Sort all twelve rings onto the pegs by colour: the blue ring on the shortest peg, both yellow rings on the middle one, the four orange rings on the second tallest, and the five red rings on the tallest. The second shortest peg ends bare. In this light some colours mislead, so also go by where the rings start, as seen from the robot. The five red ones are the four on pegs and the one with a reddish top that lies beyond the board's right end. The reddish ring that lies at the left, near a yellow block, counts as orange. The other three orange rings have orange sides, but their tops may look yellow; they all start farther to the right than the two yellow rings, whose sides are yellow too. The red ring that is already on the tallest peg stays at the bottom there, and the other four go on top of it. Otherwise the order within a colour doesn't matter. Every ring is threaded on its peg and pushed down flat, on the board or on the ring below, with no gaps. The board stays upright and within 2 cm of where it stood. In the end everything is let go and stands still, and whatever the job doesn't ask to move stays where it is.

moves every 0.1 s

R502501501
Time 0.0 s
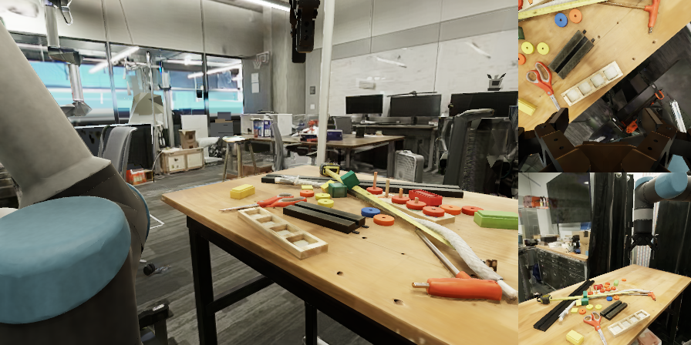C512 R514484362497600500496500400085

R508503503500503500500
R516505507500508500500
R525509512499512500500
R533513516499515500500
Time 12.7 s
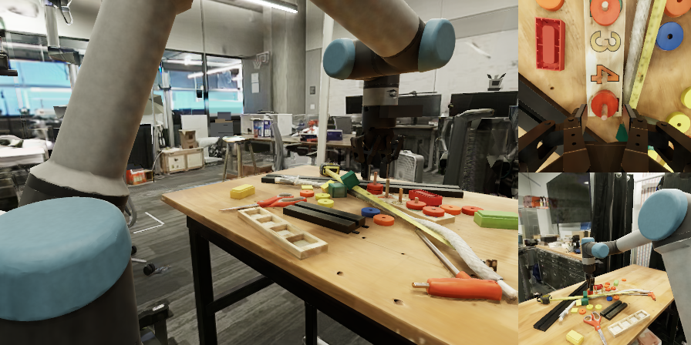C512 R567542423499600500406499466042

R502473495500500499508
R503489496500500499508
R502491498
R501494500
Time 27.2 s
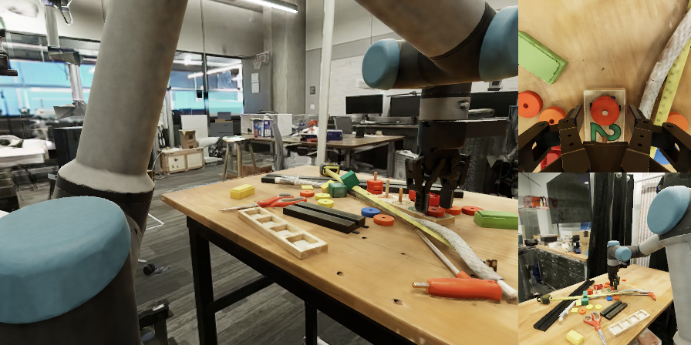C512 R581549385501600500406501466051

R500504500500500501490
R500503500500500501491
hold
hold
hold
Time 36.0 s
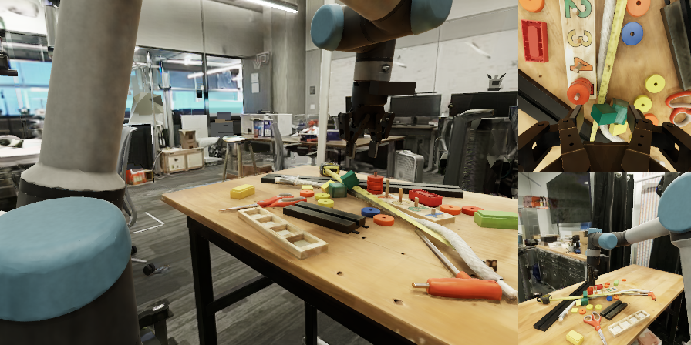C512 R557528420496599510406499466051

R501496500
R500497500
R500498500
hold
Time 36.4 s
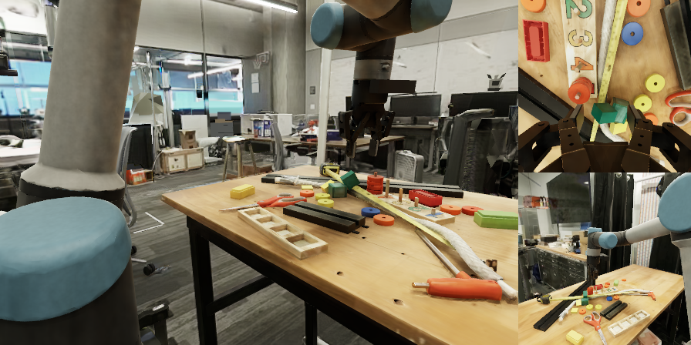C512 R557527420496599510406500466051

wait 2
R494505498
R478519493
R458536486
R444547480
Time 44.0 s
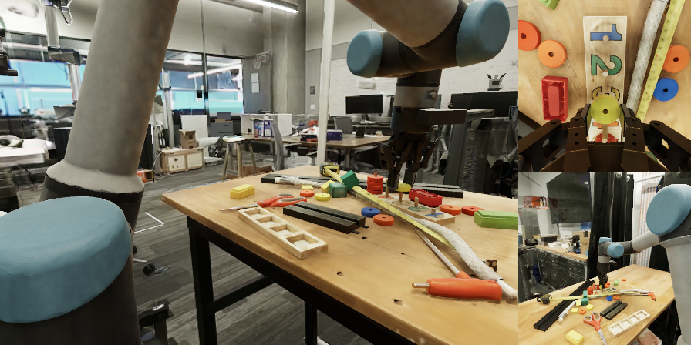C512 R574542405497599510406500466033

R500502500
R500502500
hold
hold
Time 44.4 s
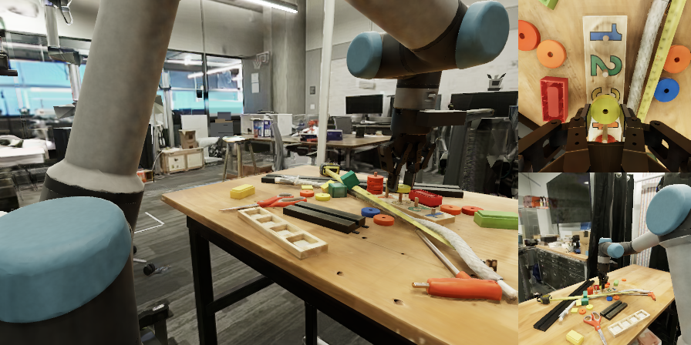C512 R574543405497599510406500466033

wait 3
R500502500
R500504500
R500507500
R500507500
R500508500
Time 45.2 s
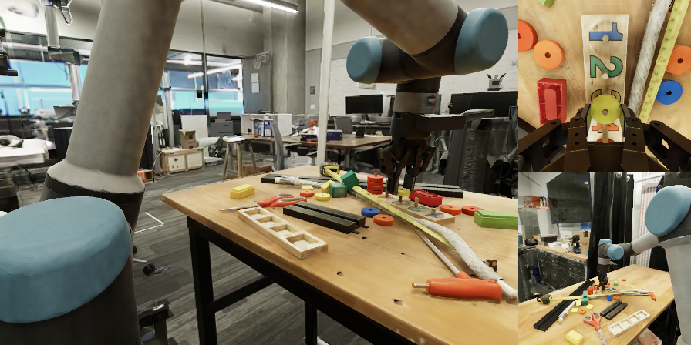C512 R574545405497599510406500466033

R500507500
R500508500
R500507500
R500507500
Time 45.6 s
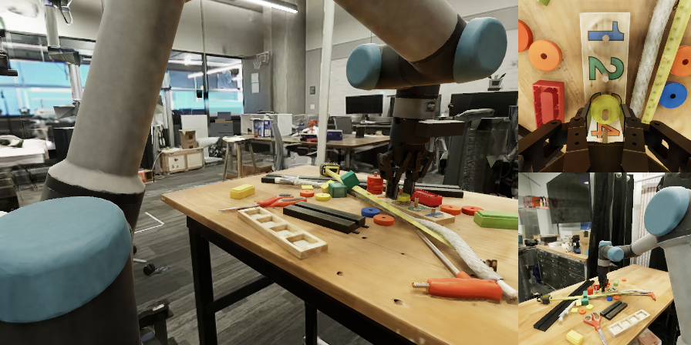C512 R574548405497599510406500466033

R500506500
R500505500
R500503500
R500501500500500500514
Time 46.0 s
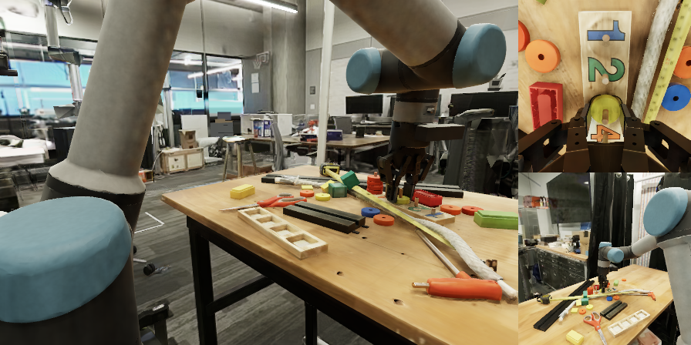C512 R574549405497599510406500466033

R500500500500500500510
R500500500500500500510
R500500500500500500505
R500485500
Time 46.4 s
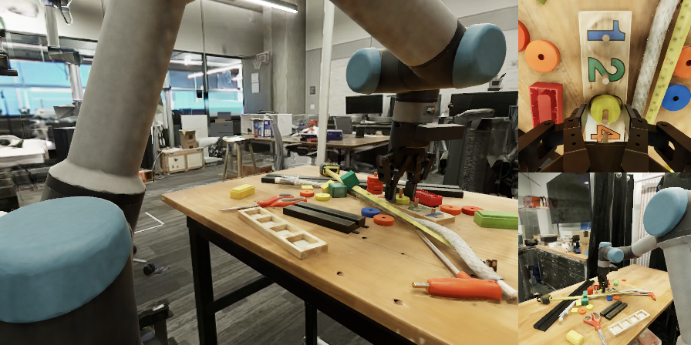C512 R574549405496599510406500466043

R500470500
R497462502506505500508
R494464505511511500508
R484464511515516501508
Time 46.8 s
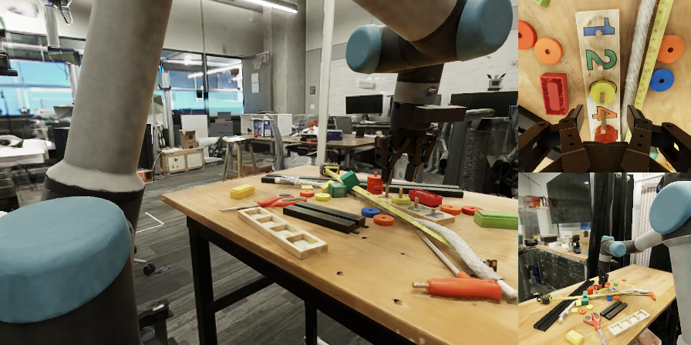C512 R573540405496599516404501472050

R477461515515517501500
R471462518516516501500
R470463519516516500500
R468466520515516500500
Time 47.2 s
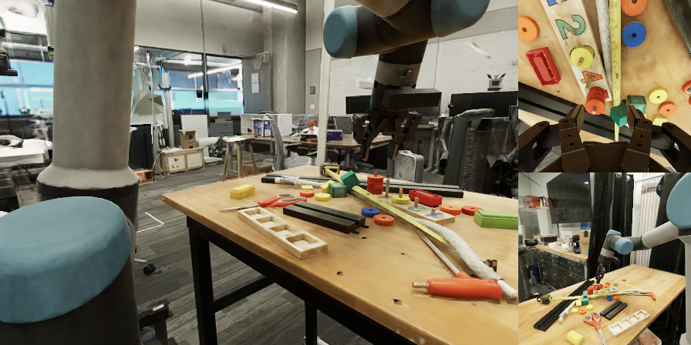C512 R563527412499594535400502492051

R466467520515516500500
R465468521515516501500
R465468522516516501500
R477479514510510500500
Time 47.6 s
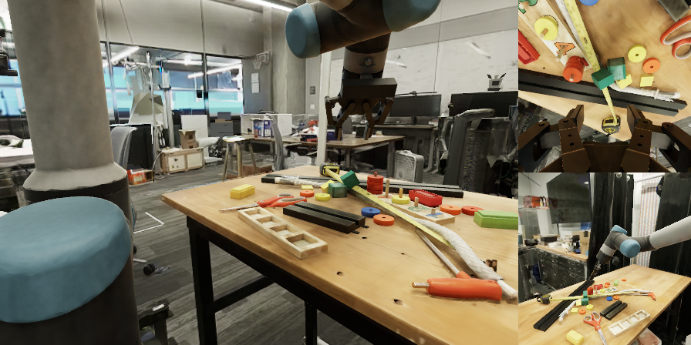C512 R550516420508585553401500515051

R489489506504504499500
R499497500
R499497500
R500496500
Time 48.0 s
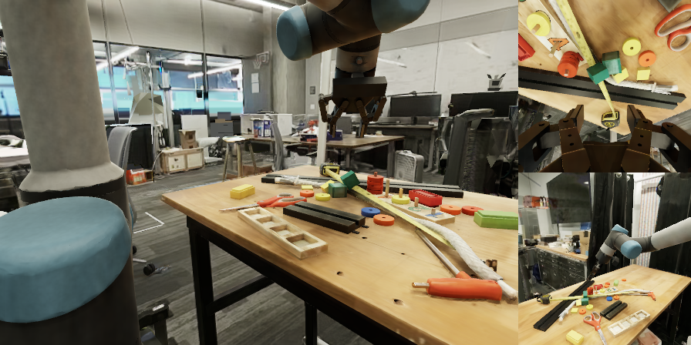C512 R549515421509584554401500517051

R500496500
R500497500
hold
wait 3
R497507504
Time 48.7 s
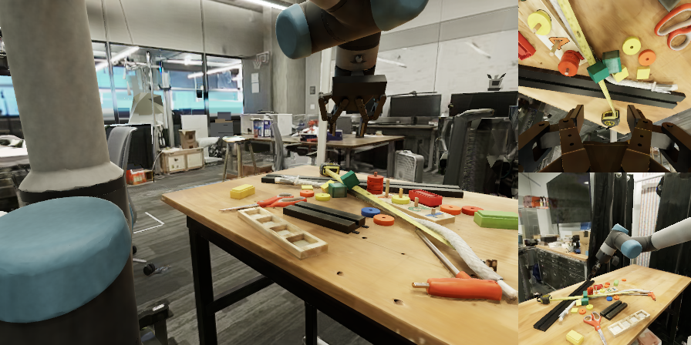C512 R549514421510584554401501517051

R488526513
R475550523500501501500
R461568528
R453571526501501501500
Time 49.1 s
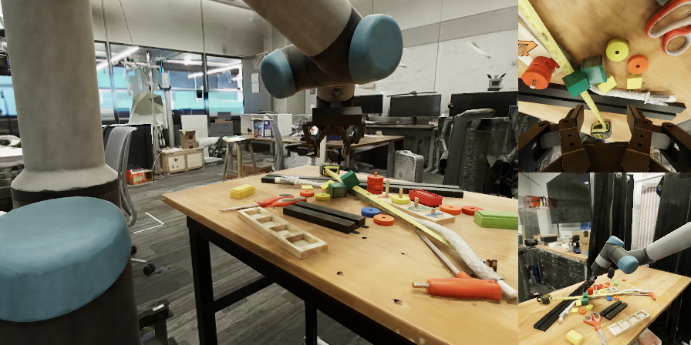C512 R539531429510583554402500517051

R453563520
R465543511
R483521504
R495508500
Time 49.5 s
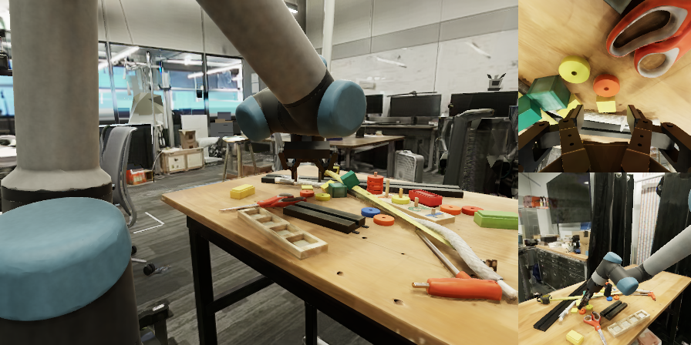C512 R528544433510583555402500518051

R499504500
R499504500
R499504500
R500503500
R500502500
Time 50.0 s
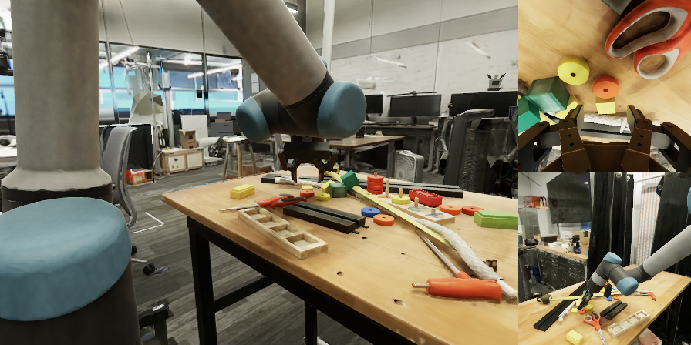C512 R528545433510583555402500518051

hold
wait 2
R500505500
R500509500
R499512500
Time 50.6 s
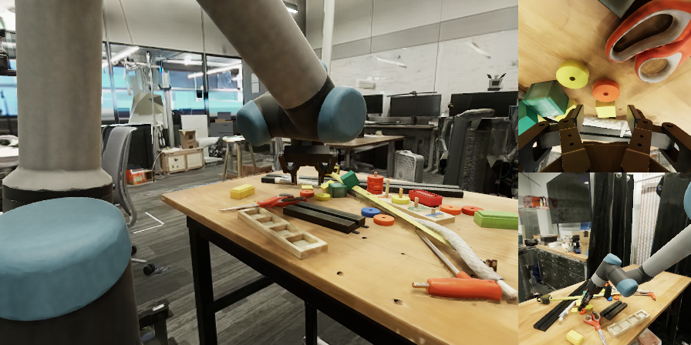C512 R528547433510583555402500518051

R499512500
R499511500
R500510499
R500507499
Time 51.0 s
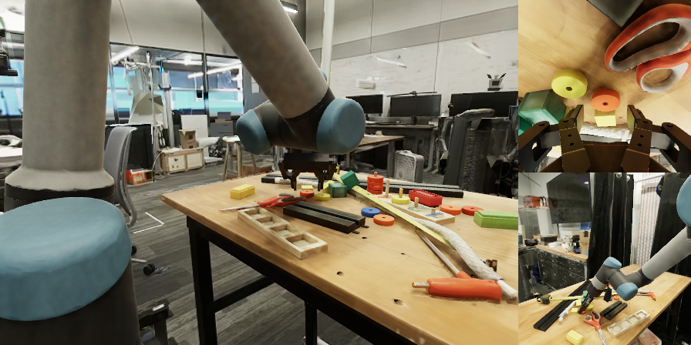C512 R528550433510583555402500518051

R500506500
R500503500500500500491
R500502500500500500491
R500500499500500500491
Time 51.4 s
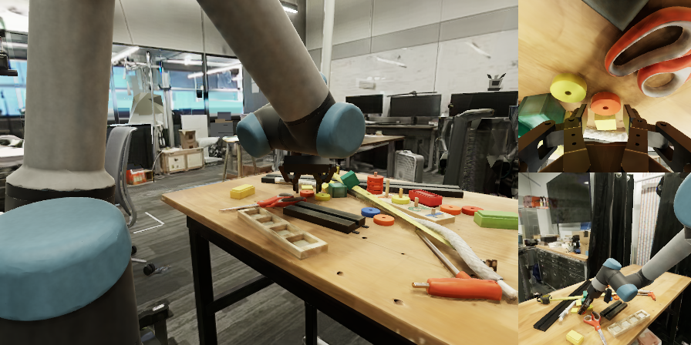C512 R528551433510583555402500518042

R500500500
hold
hold
R500500499500500500460
R500500499500500500460
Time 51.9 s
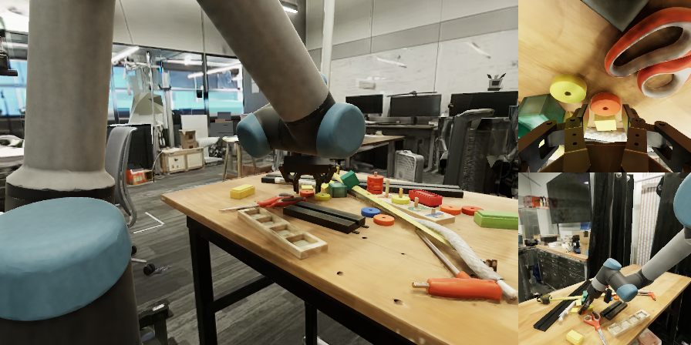C512 R528552433510583555402500518039

R500499500500500500460
R500499500500500500467
R500499500500500500467
R500500500500500500467
R500489500
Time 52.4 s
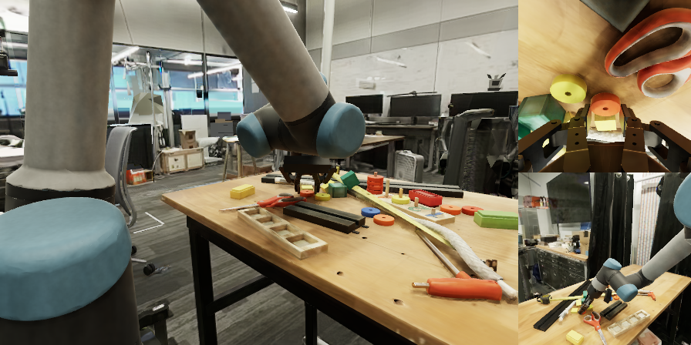C512 R528551433510583555402500518033

R500478500
R507461497
R514452495
R525447491501492499490
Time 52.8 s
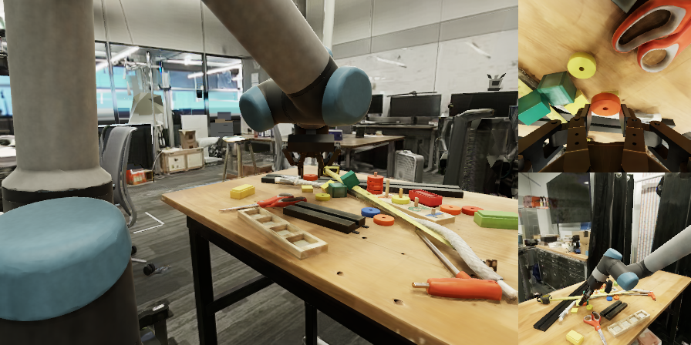C512 R531538431509583555401499517033

R530450489501484499490
R536453486501478499490
R537455486500478500490
R525471491500486500490
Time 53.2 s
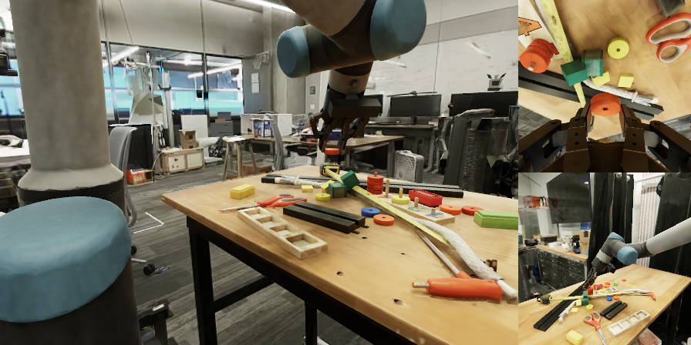C512 R543522426495583555400499492033

R511487496500494500490
hold
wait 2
R507503499500499499490
R523511494500495499490
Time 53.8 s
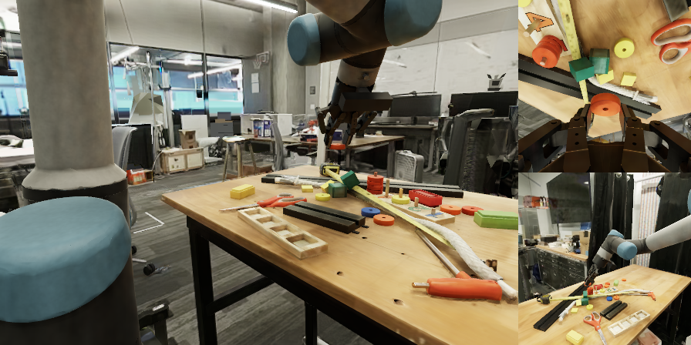C512 R545521426494583555401500489033

R543522486499490499490
R557531479499485500490
R559535475500484500490
R552533476501486501490
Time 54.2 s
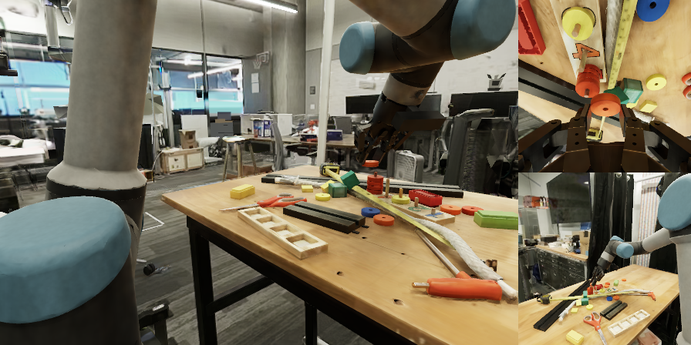C512 R564532418485583553404500472033

R536524482501491501490
R518512492501496501490
R505504498
hold
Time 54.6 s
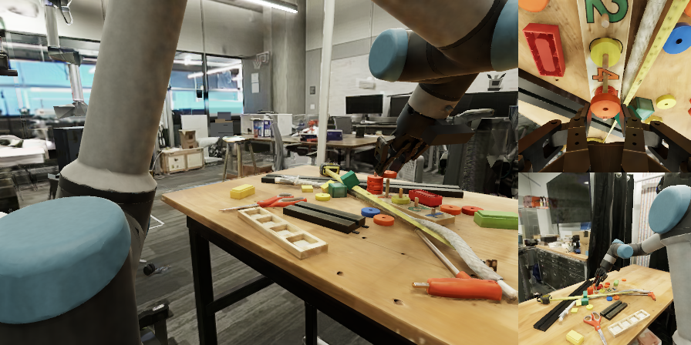C512 R570536415481583553406500467033

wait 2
R500502500
R500503499
R500503499
R500503499
R500503500
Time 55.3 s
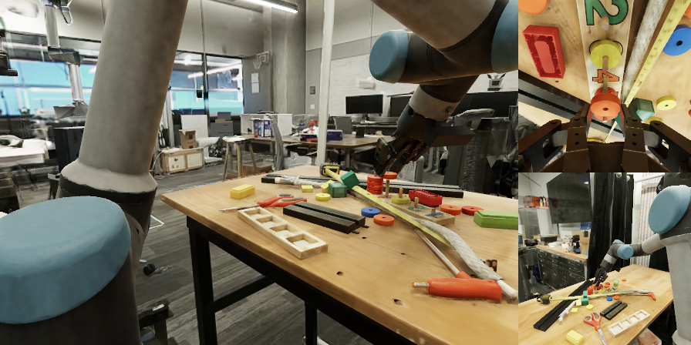C512 R570537415481583553406500467033

R499504500
R499504500
R499504500
R500503500
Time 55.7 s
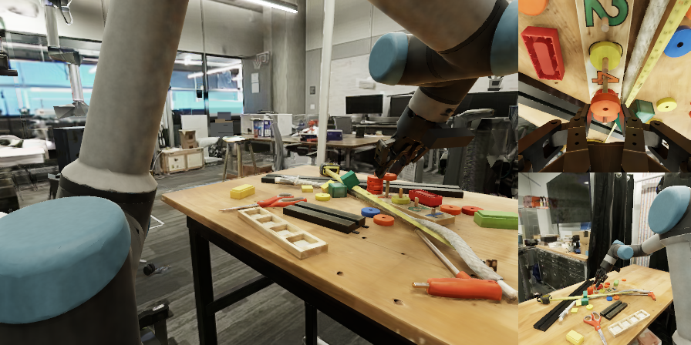C512 R570537415481583553406500467033

R500503500
R500503500
R500503500
R499503500
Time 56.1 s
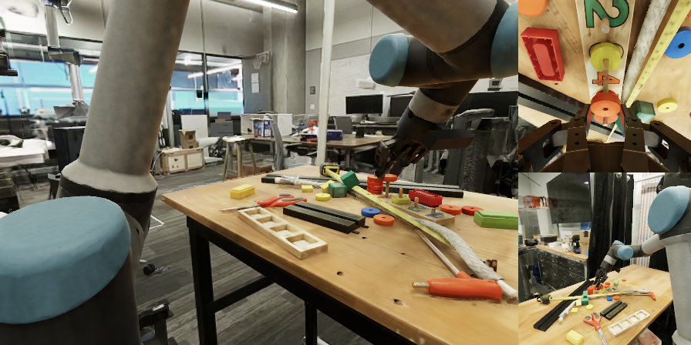C512 R570538415481583553406500467033

R499503500
R499503500
R500503500
R500503500
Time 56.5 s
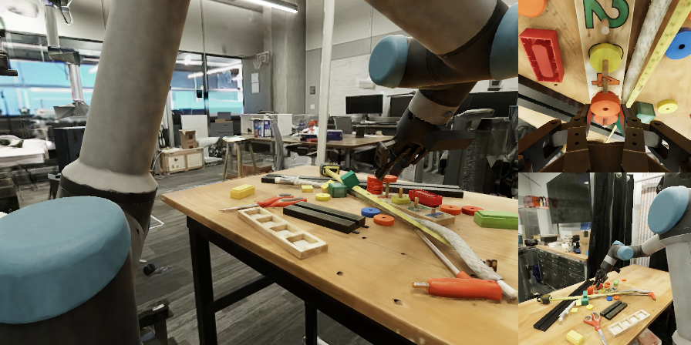C512 R570539415481583553406500467033

R500503500
R499503500
R499503500
R499502500
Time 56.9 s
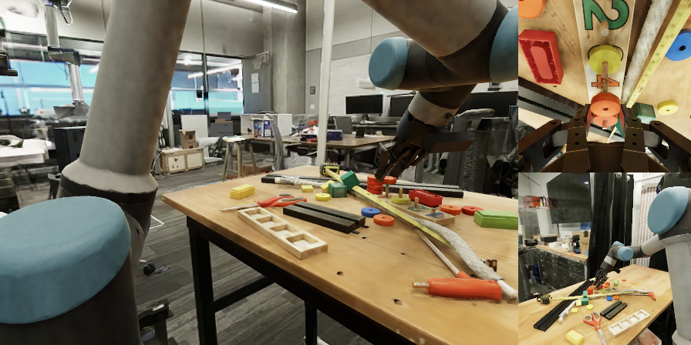C512 R570539415481583553406500467033

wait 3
R500502500
R500504500
R500507500
R500509500
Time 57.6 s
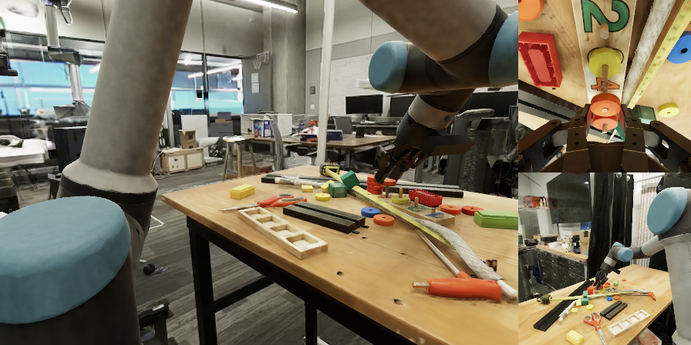C512 R570541415481583553406500467033

R500509500
R500509500
R500509500
R500510500
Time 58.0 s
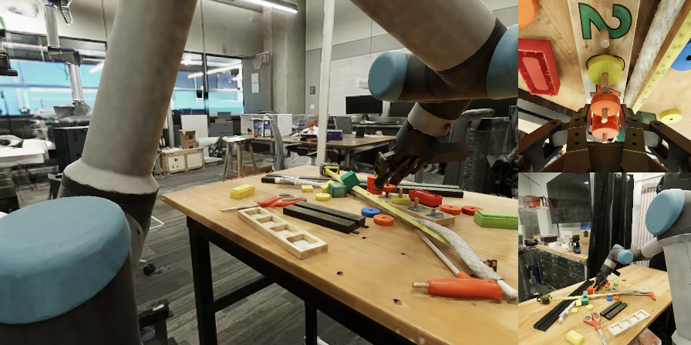C512 R570544415481583553406500467033

R500509500
R500509500
R500508500
R500507500
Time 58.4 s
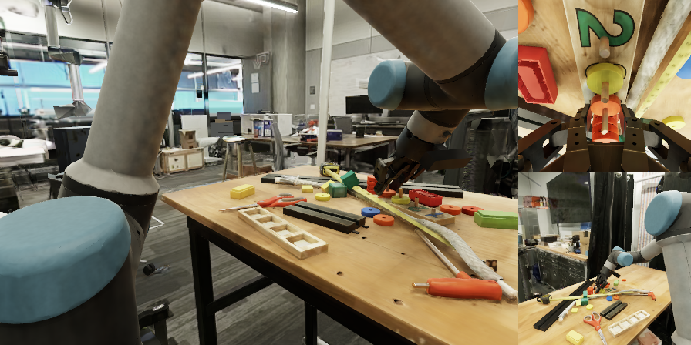C512 R570547415481583553406500467033

R500504500
R500503500
R500501500500500500514
R500501500500500500510
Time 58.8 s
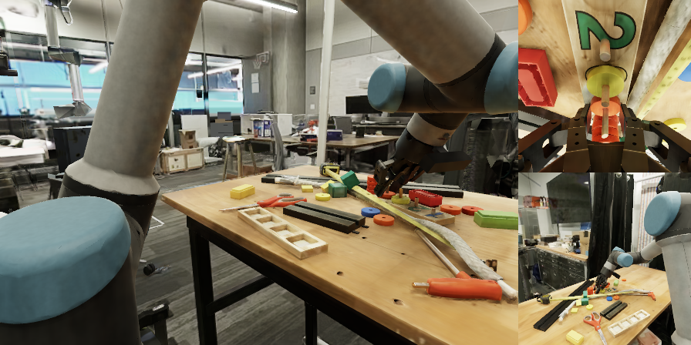C512 R570548415481583553406500467035

R500501500500500500510
R500500500
R500479500
R500458500
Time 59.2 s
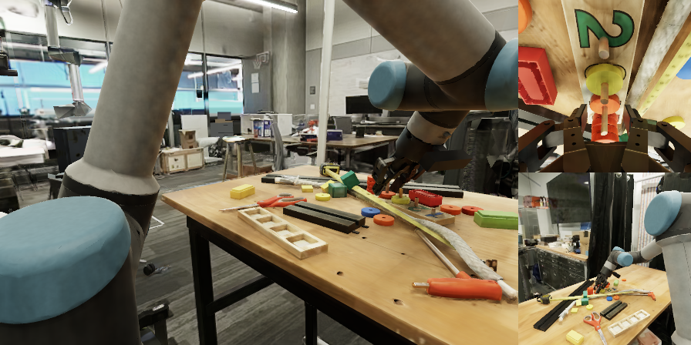C512 R570545415481583553406499467043

R496453501499492498508
R492463502498484496508
R477467506497478494507
R467462508497478494500
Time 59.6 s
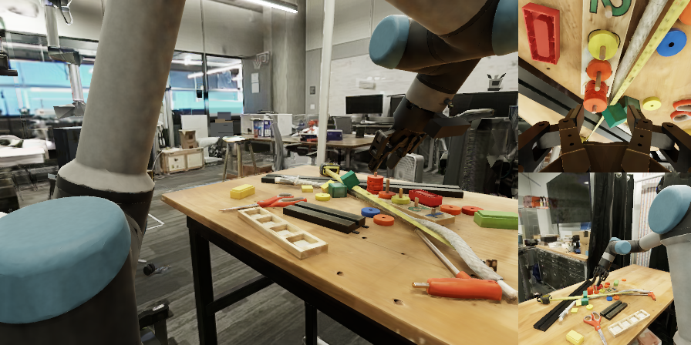C512 R565532416474585546414501449051

R457460511497479495500
R456462512497479495500
R470475508499486496500
R487486504500494497500
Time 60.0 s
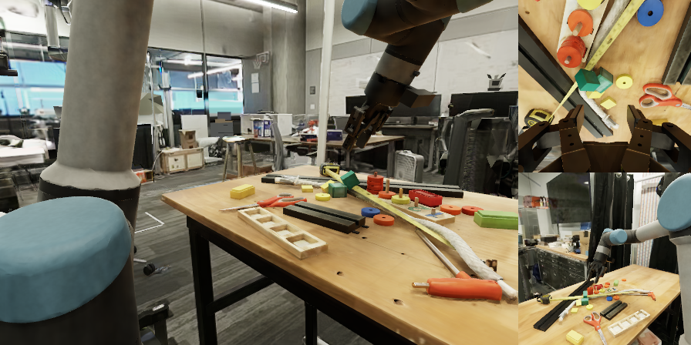C512 R552522419469587537427503432051

R500495500
R500495500
R500495500
R500495500
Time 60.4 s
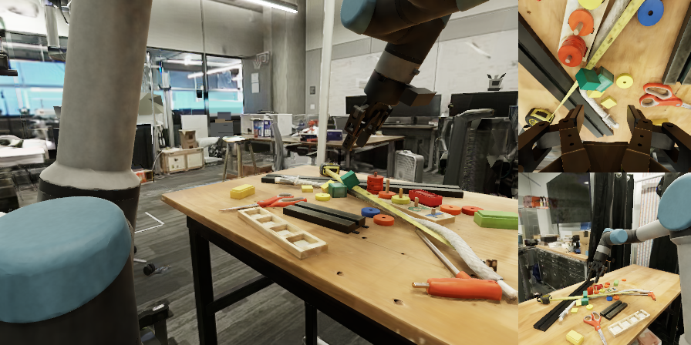C512 R552522419469587538427504432051

R500497500
hold
hold
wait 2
R498503501499497499500
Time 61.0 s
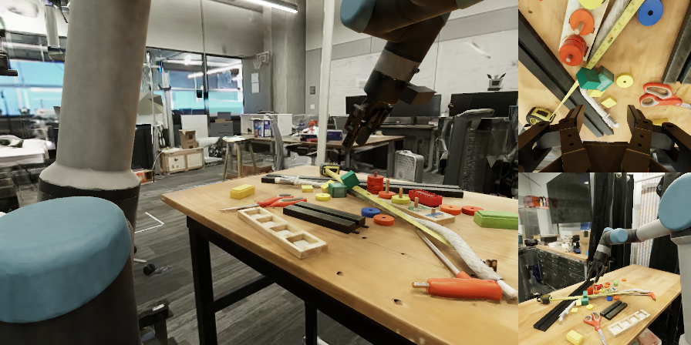C512 R552521419470588538427504432051

R491513503498488497500
R482527506496477494500
R474539508495467492500
R469545508494462492500
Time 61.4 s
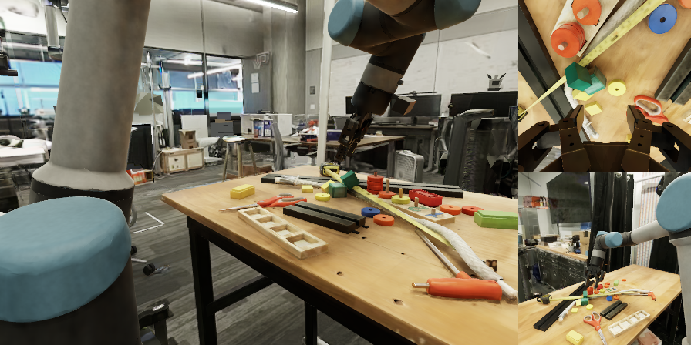C512 R545530421468592524451506413051

R468546507493459493500
R471543505494461495500
R476536503495467496500
R484524501497479498500
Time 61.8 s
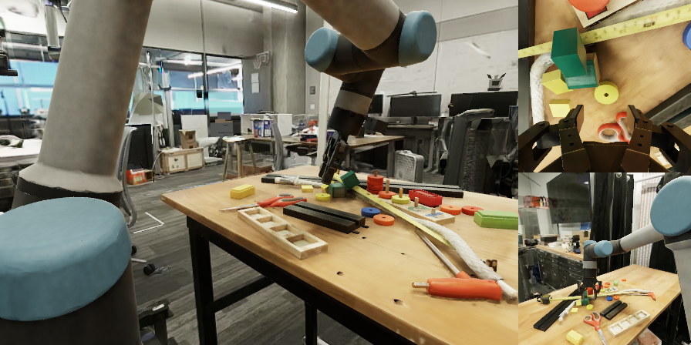C512 R536543422469595503494501400051

R492513500498491499500
R498507500
R499505500
R499505500
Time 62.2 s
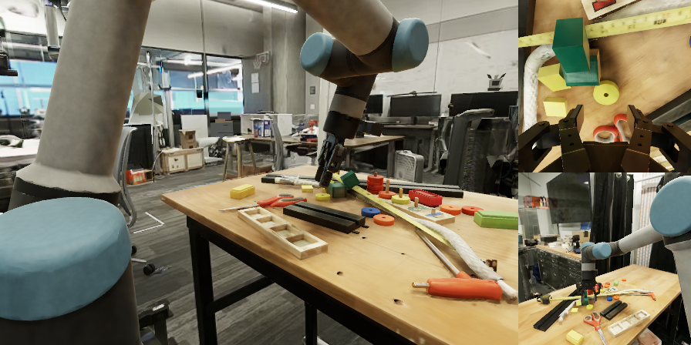C512 R535544423470595501499501400051

R499504500
R499504500
R499503500
R499502500
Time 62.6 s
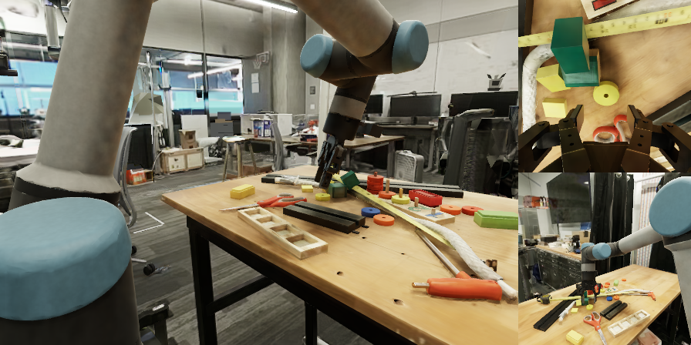C512 R534545423469595501499500400051

hold
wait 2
R500505499
R500509499
R500512499
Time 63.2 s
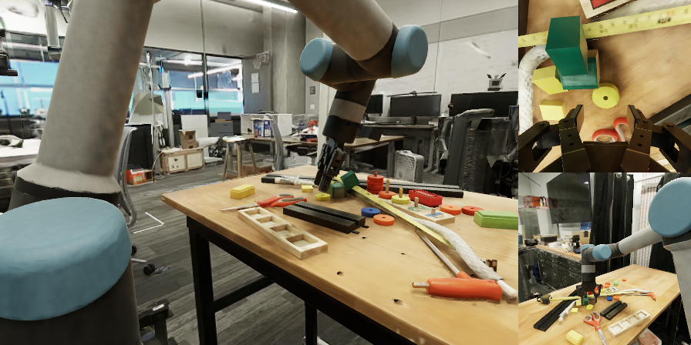C512 R534547422469595500499500400051

R500511500
R500510500
R501509500
R501507500
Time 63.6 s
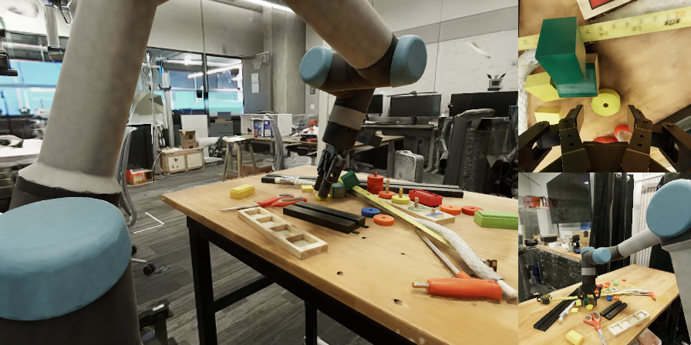C512 R534551422469595500499500400051

R501506500
R500503499500500500491
R500501499500500500491
R500500499500500500492
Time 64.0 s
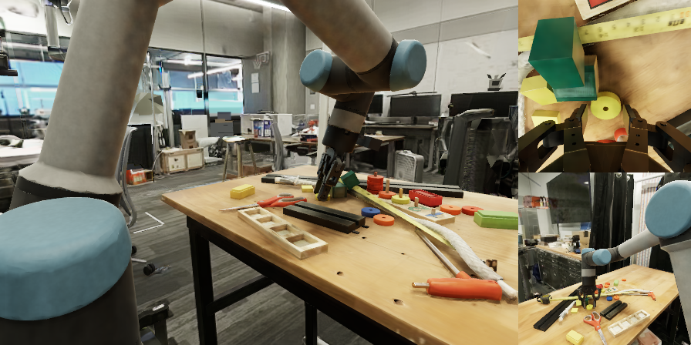C512 R534552422469595500499500400042

hold
R501499500
hold
R501499500500500500460
R501499500500500500460
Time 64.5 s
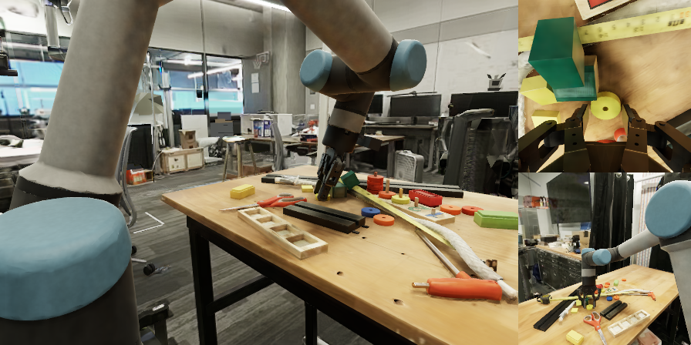C512 R534552422469595500499500400040

R501499500500500500460
R500499500500500500467
R501499500500500500467
R501499500500500500467
R500489500
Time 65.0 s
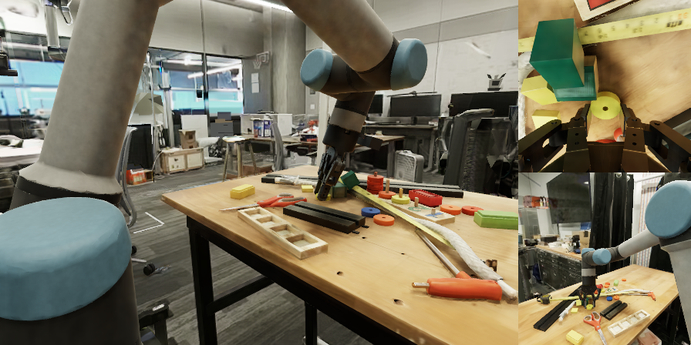C512 R534552422469595500499500400033

R500480500
R502462499
R505452499
R509445497500508500490
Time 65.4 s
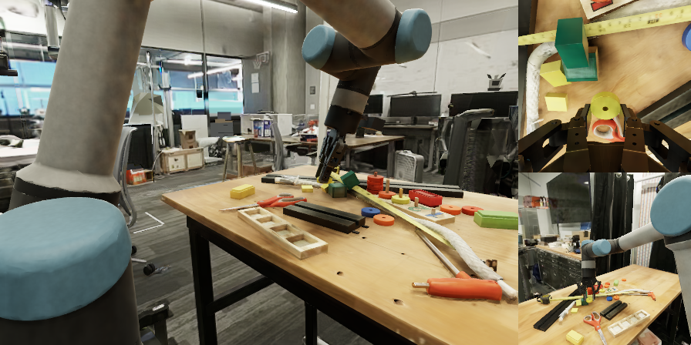C512 R535539422469595500498500400033

R512446496500516500490
R514446494500522499490
R515447493501522499490
R510465495501514499490
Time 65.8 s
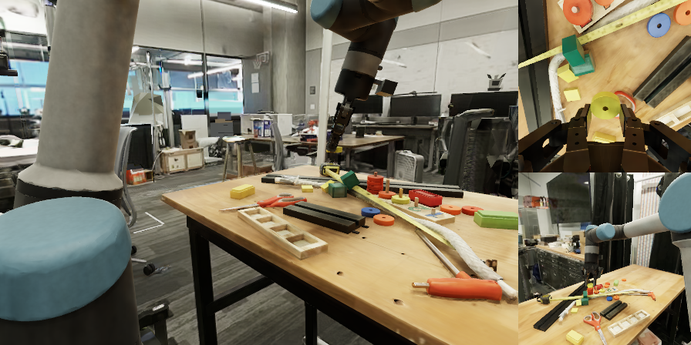C512 R540523420470595507477499403033

R505484498501506500490
R500497501
R500498501
hold
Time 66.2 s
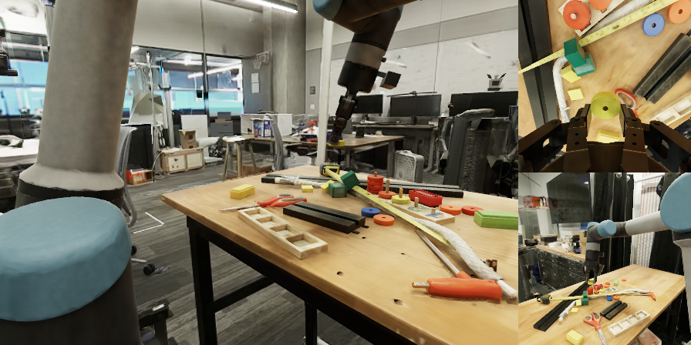C512 R541519420470595509472500404033

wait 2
R510506497500505500490
R535521489499518500490
R565541477499533500490
R582554466500542500490
